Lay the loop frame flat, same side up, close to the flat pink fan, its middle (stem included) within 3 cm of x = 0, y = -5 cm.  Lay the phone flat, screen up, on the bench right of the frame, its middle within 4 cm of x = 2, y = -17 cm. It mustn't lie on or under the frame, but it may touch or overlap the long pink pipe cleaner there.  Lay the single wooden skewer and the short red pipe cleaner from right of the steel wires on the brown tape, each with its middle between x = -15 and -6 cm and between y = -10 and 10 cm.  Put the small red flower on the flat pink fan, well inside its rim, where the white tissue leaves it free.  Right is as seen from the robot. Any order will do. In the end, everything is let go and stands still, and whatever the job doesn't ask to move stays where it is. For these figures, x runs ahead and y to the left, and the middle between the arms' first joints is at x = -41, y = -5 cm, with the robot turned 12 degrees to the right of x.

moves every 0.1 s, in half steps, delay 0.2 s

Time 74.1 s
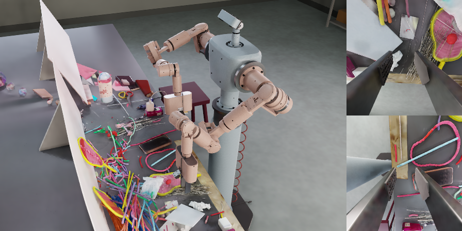C534 R510785635506598483407500464035e477721711 L515794530499600495463504593039e547761570

hold
hold
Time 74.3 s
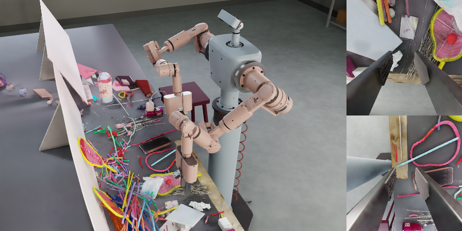C534 R510785635506598483407500464035e477721711 L515794530499600495463504593039e547761570

done
